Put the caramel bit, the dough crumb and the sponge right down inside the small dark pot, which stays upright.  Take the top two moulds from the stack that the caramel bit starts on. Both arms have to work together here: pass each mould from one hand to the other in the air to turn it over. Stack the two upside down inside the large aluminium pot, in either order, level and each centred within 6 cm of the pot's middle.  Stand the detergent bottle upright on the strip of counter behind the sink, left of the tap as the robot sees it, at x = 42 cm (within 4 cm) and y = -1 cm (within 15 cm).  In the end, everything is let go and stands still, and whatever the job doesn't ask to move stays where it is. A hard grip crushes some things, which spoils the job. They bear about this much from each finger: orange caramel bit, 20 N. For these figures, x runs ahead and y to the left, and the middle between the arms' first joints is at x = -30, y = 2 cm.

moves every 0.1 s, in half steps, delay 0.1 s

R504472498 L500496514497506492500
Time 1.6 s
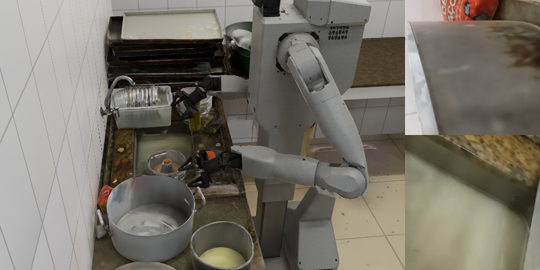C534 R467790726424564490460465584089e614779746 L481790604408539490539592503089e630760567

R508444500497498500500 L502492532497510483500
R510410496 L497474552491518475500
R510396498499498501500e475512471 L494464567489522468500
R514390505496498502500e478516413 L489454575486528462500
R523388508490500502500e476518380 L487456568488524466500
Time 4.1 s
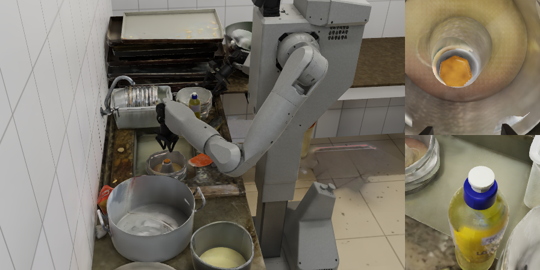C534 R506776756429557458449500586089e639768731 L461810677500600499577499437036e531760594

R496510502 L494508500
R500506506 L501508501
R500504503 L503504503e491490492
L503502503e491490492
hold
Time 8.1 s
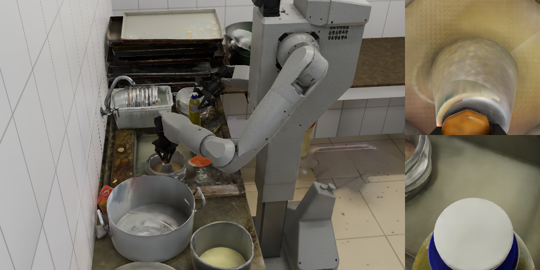C534 R490793749430557457448501586075e633771742 L459826679500600500578500437026e527758596

R490502496500500500494 L501508501501502501495
R496500499500500500495 L501508501500500500507
R499500499500500500494 L503508500
R499500499500500500494 L503508500
R499500499501500501494e503498508 L503510500
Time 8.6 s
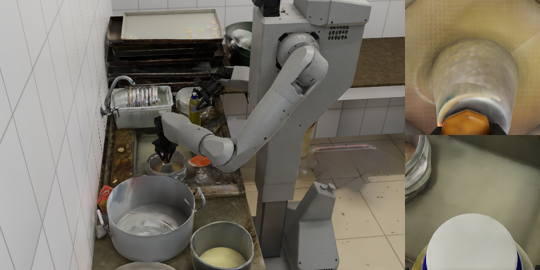C534 R489794748430557457448501586065e632772742 L459826679500600500578500437026e526757595

R499500499501500501494e503498508 L503508500
R499500499500500500494 L501508499
R500500500500500500494 L503510497
R500500500500500500495 L503510500
R500500500500500500495 L501508499
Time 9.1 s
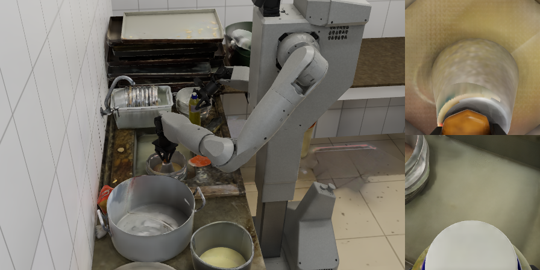C534 R488794748430557457448501586059e631772743 L459826679500600500578500437026e526757595

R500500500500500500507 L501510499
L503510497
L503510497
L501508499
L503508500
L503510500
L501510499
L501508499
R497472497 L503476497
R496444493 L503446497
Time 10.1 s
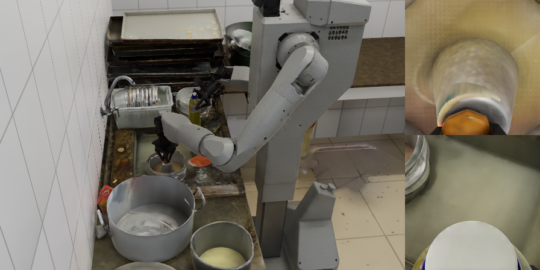C534 R489794748430557458449501586058e631772743 L459826679500600500578500438026e526757594

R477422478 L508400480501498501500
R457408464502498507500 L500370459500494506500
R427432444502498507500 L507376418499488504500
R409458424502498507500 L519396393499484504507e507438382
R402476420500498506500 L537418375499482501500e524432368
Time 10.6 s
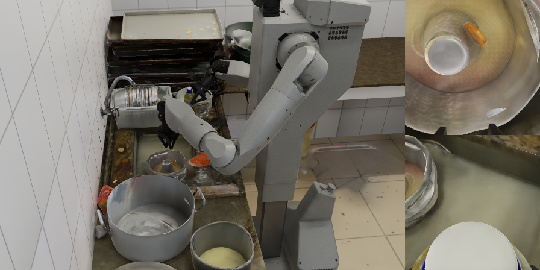C534 R481783739432560458449502586058e624775745 L464802672500600502581501441022e525751583

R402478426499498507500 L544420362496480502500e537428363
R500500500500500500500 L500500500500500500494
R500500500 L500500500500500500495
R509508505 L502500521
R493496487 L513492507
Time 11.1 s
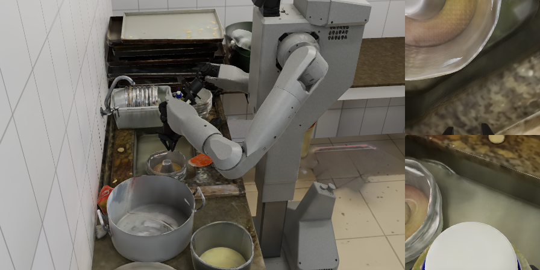C534 R471784730432561459450503586058e612780743 L468796659500600501585500447015e528743569

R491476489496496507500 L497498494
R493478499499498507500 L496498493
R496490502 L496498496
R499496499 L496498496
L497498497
